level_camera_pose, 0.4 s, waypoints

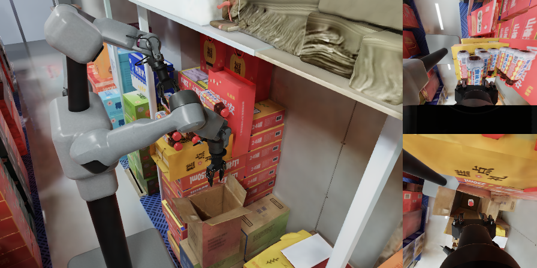R 64 951 1022, 0 100 0, 74 0 68, 62. L -131 646 1215, 31 91 -26, 86 -14 50, 58. Camera 1428, 0 55 83, 100 0 0
R516738505500600500574500568062 L467661554531591474586486550058

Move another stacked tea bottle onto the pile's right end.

L488668565532590471586486550038
